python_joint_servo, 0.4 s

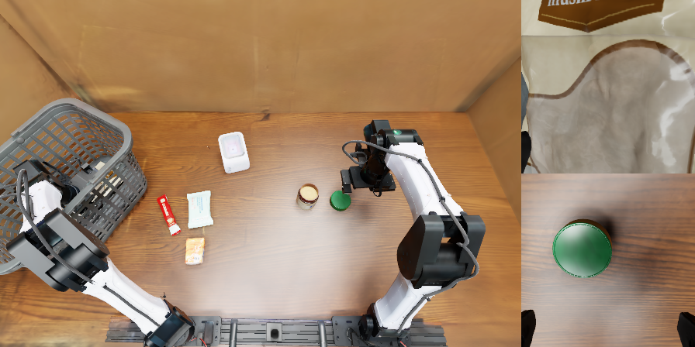R joints -1 111 95 -75 -1 -4, 369 -253 121, 0 0 -100, 2 -100 0, 92. L joints 47 127 100 -41 9 78, 375 605 58, 37 15 -92, -50 -80 -33, 97. Camera 31 38 858, 47 1 -88, 0 -100 -1
right.servo_j([-0.013, 1.943, 1.658, -1.318, -0.012, -0.065])
right.gripper.move(0.092)
left.servo_j([0.816, 2.217, 1.751, -0.723, 0.164, 1.369])
left.gripper.move(0.097)

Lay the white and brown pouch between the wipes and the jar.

left.servo_j([0.812, 2.213, 1.756, -0.711, 0.128, 1.361])
